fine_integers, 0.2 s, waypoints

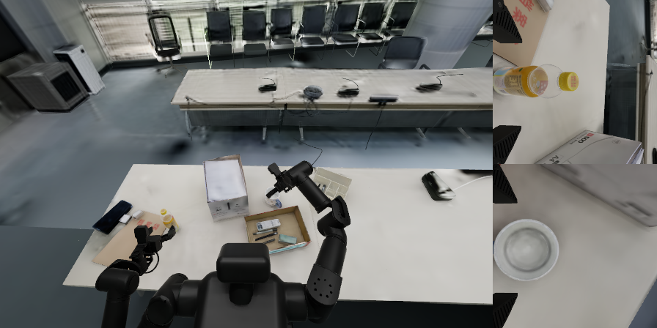R 606 -174 112, 27 21 -94, 60 -80 -1, 106. L 347 432 181, 81 7 -57, 9 -100 -1, 99. Camera -106 -34 1166, 67 3 -74, 1 -100 -3
60628,-17404,11191,-28333,-9380,-5004,10592,34685,43229,18066,-27460,-1131,-14264,9911

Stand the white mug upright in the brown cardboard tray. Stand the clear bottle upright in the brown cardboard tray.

61291,-17214,8922,-28355,-9378,-5000,10660,37198,43705,16065,-27456,-1118,-14265,9890
